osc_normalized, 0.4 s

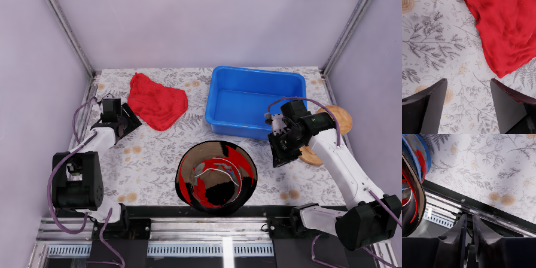R 179 -222 178, 16 24 -96, 35 -92 -18, 10. L 380 306 96, 68 4 -73, 43 -83 36, 60. Camera -186 16 976, 51 1 -86, 0 -100 -2

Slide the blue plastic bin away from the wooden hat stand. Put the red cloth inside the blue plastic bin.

[0.205, -0.145, -0.032, -0.179, -0.145, 0.381, 0.79, 0.168, -0.004, -0.029, -0.147, 0.216, 0.056, -0.29]
